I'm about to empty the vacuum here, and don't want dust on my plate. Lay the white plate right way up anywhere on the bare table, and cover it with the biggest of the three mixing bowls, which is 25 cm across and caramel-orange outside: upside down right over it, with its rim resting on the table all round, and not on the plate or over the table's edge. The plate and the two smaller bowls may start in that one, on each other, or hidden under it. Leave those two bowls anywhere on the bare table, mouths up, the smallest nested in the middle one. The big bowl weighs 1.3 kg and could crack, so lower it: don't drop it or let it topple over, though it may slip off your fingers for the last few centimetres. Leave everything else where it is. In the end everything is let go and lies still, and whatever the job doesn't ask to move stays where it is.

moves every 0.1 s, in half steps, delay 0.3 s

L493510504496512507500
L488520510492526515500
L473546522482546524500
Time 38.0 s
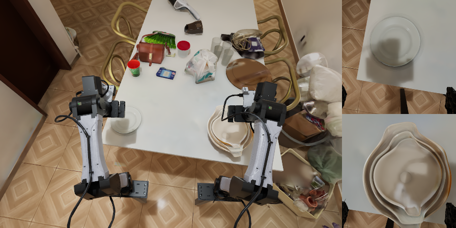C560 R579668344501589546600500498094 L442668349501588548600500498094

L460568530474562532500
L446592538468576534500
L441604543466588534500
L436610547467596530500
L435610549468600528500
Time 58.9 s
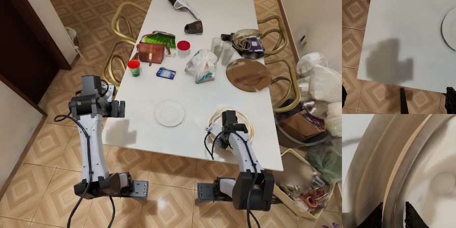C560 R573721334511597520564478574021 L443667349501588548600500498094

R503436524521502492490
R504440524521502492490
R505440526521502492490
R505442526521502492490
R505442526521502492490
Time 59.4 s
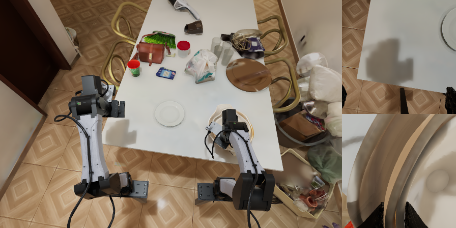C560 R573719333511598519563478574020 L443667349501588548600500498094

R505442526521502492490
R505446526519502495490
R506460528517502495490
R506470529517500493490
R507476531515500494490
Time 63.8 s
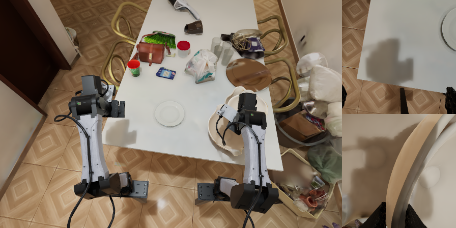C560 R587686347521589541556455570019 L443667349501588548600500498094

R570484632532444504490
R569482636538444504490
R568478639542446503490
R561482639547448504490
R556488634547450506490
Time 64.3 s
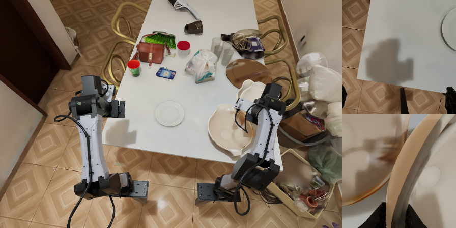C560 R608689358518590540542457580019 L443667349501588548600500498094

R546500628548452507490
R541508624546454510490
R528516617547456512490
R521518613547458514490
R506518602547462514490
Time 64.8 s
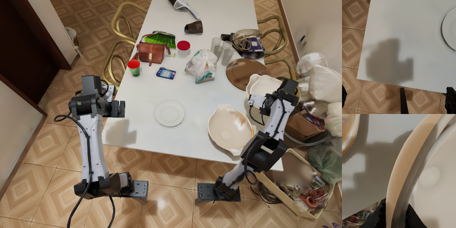C560 R628697372517588544530452583019 L443667349501588548600500498094

R494514597548464516490
R478506587548466518490
R468506579549468520490
R459508569546470523490
R453514561542470526490
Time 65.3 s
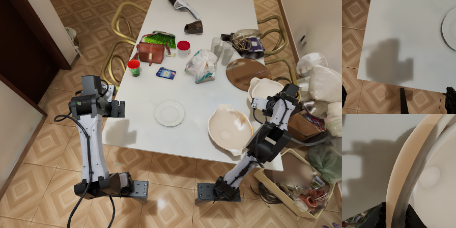C560 R638711378517588545525453585019 L443667349501588548600500498094

R448512552537470527490
R446510550535470528490
R444506545533472530490
R443506543531474531490
R439516536528474534490
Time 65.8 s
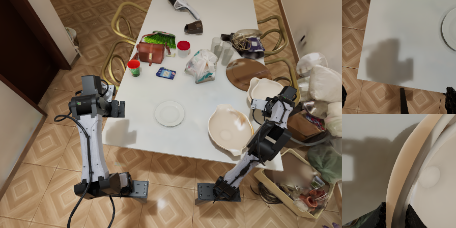C560 R639715380517587547523450584019 L443667349501588548600500498094

R437528526523476537490
R425554508512478542490
R417576492501482549490
R408590476492484554490
R402598461485486558490
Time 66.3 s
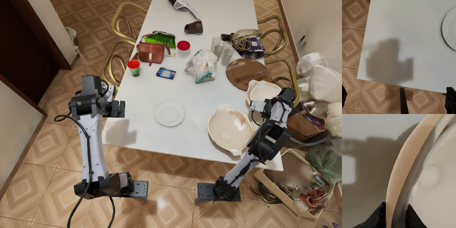C560 R638719379515588545524453585019 L443667349501588548600500498094

R403590465487486558490
R403590465489486557490
R403590465489486557490
R403590465489486557490
R403590465489486557490
R403590465489486557490
R404588467489488557490
R404584467488488555490
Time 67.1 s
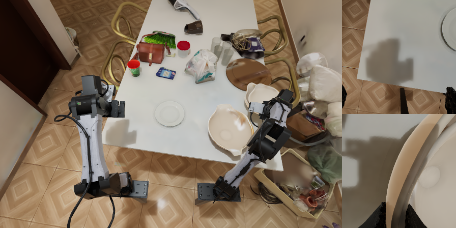C560 R638722378514590542524455586019 L443667349501588548600500498094

R404580467486488554490
R406574468485488552490
R409570465482490548490
R413568464482490547490
R413568464479490543490
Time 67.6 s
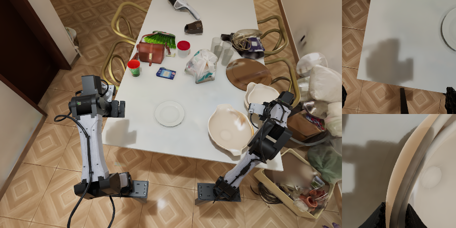C560 R637724378510588546525453585019 L443667349501588548600500498094

R413566464479490543490
R413566464479490543490
R413566464479490543490
R457528481489496520490
R501490498499502496490
R501492498
R499494496
R495494497
R493494498
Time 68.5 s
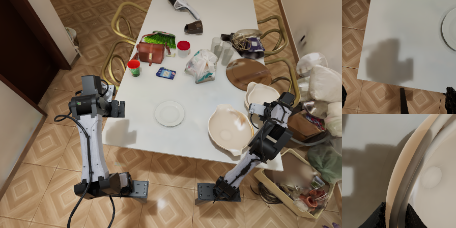C560 R638724378509588547525452584019 L443667349501588548600500498094

R493494498
R493494498
R493494496
R493494498
R487490491497500503532
R484484486495500505532
R483484482495500505526
R478484479494500510500
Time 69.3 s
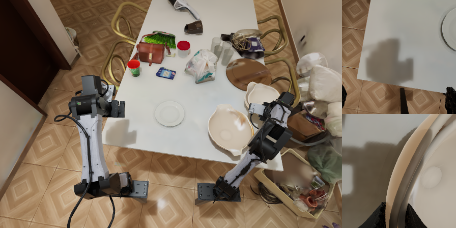C560 R638724378510588547524452584025 L443667349501588548600500498094

R475478476494498510500
R471472471494498510500
R463454458495500512500
R456434446496500514500
R443410422499508525500
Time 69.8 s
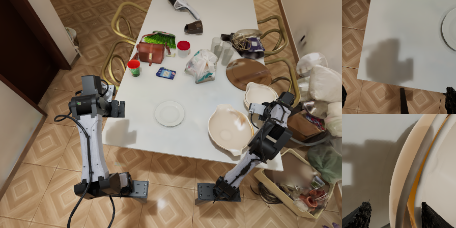C560 R639724378512588547524452584050 L443667349501588548600500498094

R434394404501518535500
R423400387505532555500
R410414378505542571500
R402438378505550584500
R396454381504554590500
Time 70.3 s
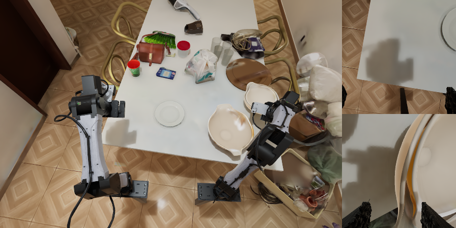C560 R636710370511587548534451580050 L443667349501588548600500498094

R394466388503558593500
R394468395503560595500
R396468402503560593500
R397468406503562593500
R397470412502562591500
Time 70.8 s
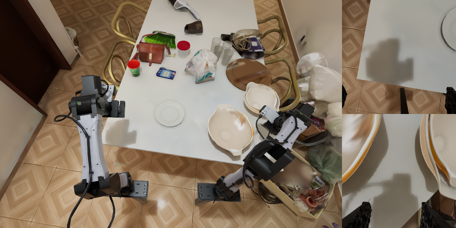C560 R628704350495585552576469558050 L443667349501588548600500498094

R398470416502564591500
R397470421502564589500
R400470424502566589500
R400470430502566589500
R401470434501568587500
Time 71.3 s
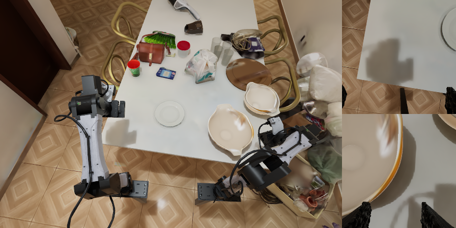C560 R619704334483580557598507520050 L443667349501588548600500498094

R400472440501568587500
R402472444501570585500
R405474450501572585500
R406476453501574585500
R410480459502574582500
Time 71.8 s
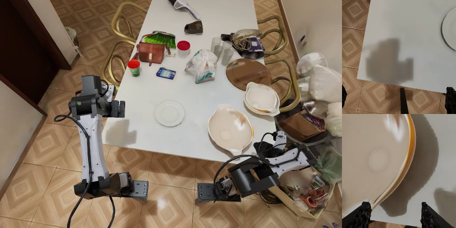C560 R610705320480574564587544476050 L443667349501588548600500498094

R411484464504576580500
R416488474505576578500
R418492481506578575500
R425496492509572570500
R430500501510566566500
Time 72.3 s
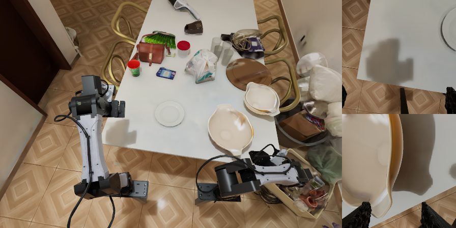C560 R601708309487571569545566441050 L443667349501588548600500498094

R439498511512546551500
R446496515513530538500
R461488515513518525500
R469482515516512519500
R473478516514508515500
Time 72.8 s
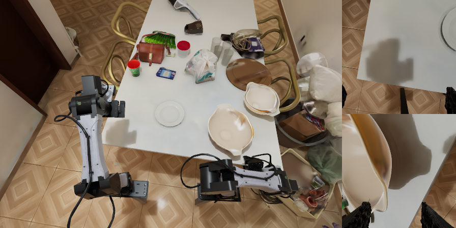C560 R594712306495570571504571430050 L443667349501588548600500498094

R471476516514506513500
R471476514514504513500
R469476515516502512500
R468480513514502513500
R470484510510500514500
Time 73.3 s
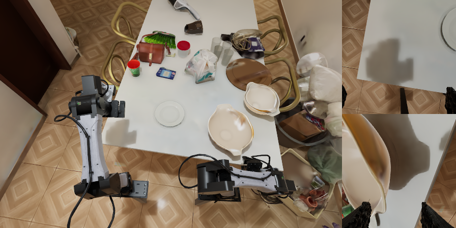C560 R594713306496570572499572430050 L443667349501588548600500498094

R475490507505500511500
R480494503503498510500
R486496502502498506500
R492498500
hold
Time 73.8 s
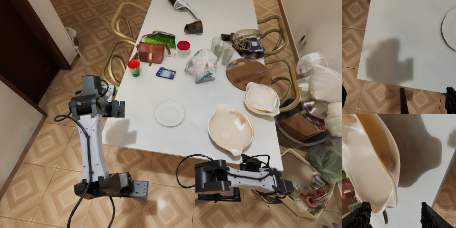C560 R591710308495565576496575435050 L443667349501588548600500498094

hold
hold
hold
hold
hold
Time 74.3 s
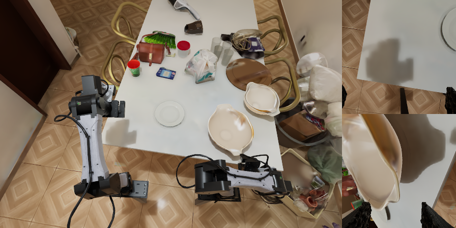C560 R590710308493565576495576435050 L443667349501588548600500498094

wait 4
R509506504498504501500
R515510508498508501500
R517518518498512501500
R514526529499512498500
R515530537501512496500
R518530543503512495500
R523528545503512495500
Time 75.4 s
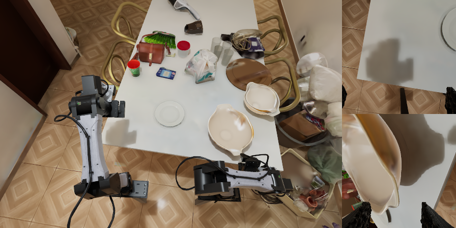C560 R590712310494565575492575434050 L443667349501588548600500498094

R524528547503510495500
R523524545500508494500
R522522542500508492500
R520516534500506492500
R517512524502506491500
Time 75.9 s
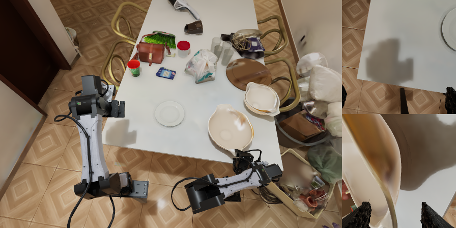C560 R587719318491565576491575435050 L443667349501588548600500498094

R519504517501506489500
R518500512499504490500
R517496510501504489500
R519496507501504489500
R519496507501504489460
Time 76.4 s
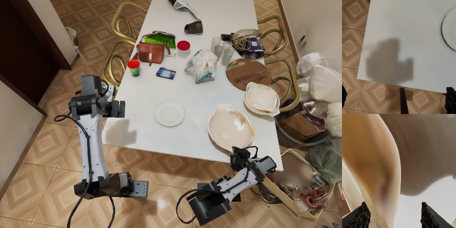C560 R586722322490565575491574434050 L443667349501588548600500498094

R517496508501502489460
R517496508501502489469
R514498504501502489489
R514498504502502491490
R512498505501500489490
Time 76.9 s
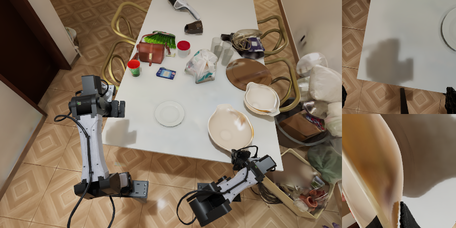C560 R587722322491565575490574434011 L443667349501588548600500498094

R510494506504498491490
R508490508506498492490
R505472511509496493490
R504454513511494495490
R505430517514494492490
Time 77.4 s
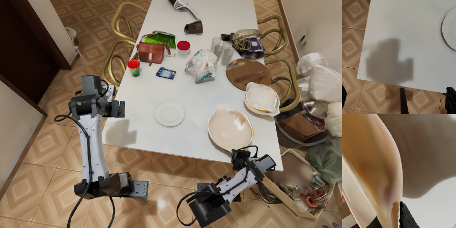C560 R587722322491566575489574433011 L443667349501588548600500498094

R505406519516492491490
R509396525522490488490
R513390532529490484490
R510398537533488485490
R509402541536486486490
R507404542537486485490
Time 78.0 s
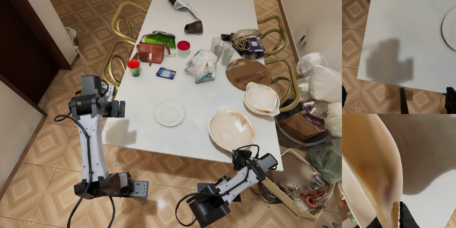C560 R587719320492571570488569429011 L443667349501588548600500498094

R508404543539486485490
R508404543539486485490
R508404543539486485490
R508406543539484485490
R504410545540484487491
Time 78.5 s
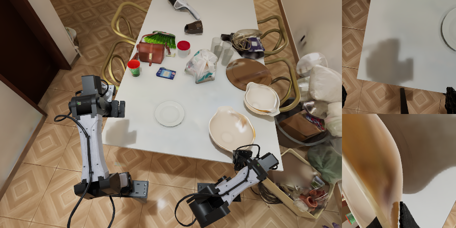C560 R588719320493572569488568428011 L443667349501588548600500498094

R498414546543482490490
R493422548542482495490
R487434543541482497490
R482446540538482502490
R479454535533482505490
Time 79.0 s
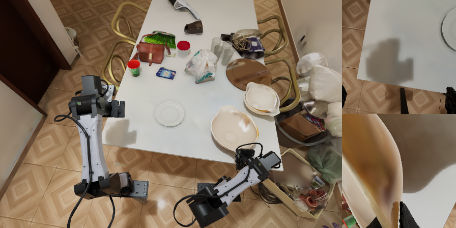C560 R591714320499572569492569428011 L443667349501588548600500498094

R478460531529484507490
R478466527525486508490
R481472522521488509490
R483476519519490507490
R484478517517490508490
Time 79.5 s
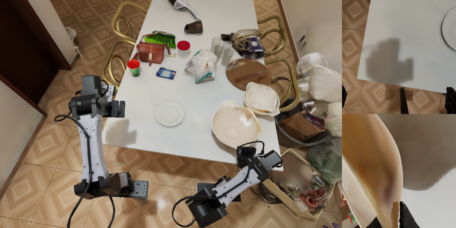C560 R591710323497567575496574433011 L443667349501588548600500498094

R485480514514492506490
R483480515515492508490
R483480515515492508490
R480476512511492509490
R477470508508492512490
R469450509498486515490
R458440507489480520490
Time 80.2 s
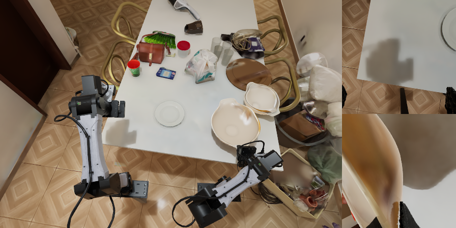C560 R590710324497565576496576435011 L443667349501588548600500498094

R444438514472466520490
R431444515458454520490
R423464515447442511490
R421484507441438504490
R426500496442436491490
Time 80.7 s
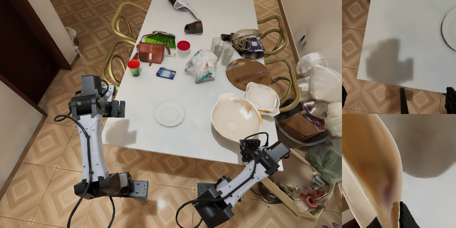C560 R589695329488571570505571429011 L443667349501588548600500498094

R436508485441436483490
R448512477446434471490
R458510474451432464490
R467510472455430458490
R475508470459430455490
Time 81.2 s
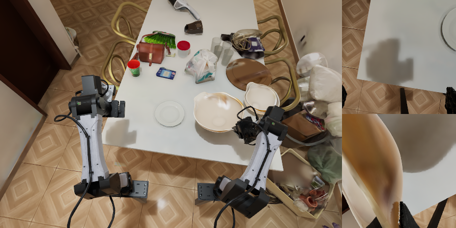C560 R577686339473586543546550427011 L443667349501588548600500498094

R481510468464430452490
R488510464465430449490
R494510462467430447490
R498510461468430445490
R503510460471430442490
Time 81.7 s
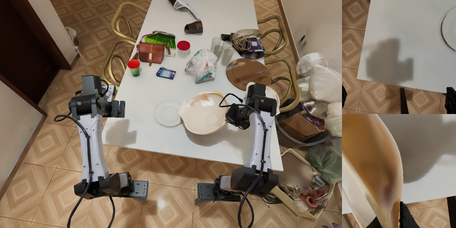C560 R569681347482594529585530457011 L443667349501588548600500498094

R510510460473432439490
R518506460475432439490
R525504464475434434490
R530504467479434431490
R533502468480434429490
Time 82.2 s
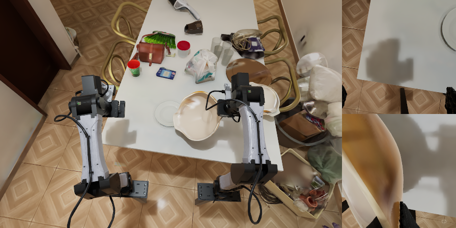C560 R561675352492595529600507505011 L443667349501588548600500498094

R535502469482434428490
R536498473484436426490
R536494480487438425490
R536490486489438422490
R532484495495438422490
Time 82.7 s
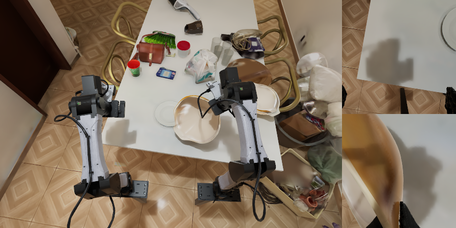C560 R555669354498593536584482551011 L443667349501588548600500498094

R529478507501440423490
R519470522515444425490
R509462539524446431490
R492448562539450439490
R476432586554454450490
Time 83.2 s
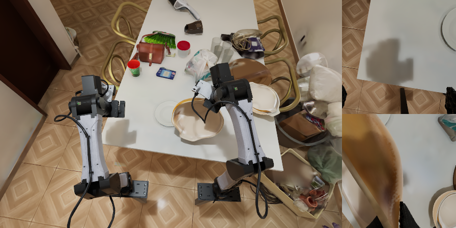C560 R546660357497588547544459580011 L443667349501588548600500498094

R455412606571458464490
R432394623581460479490
R414378630592464495490
R401366637600468510490
R395372637601474520490
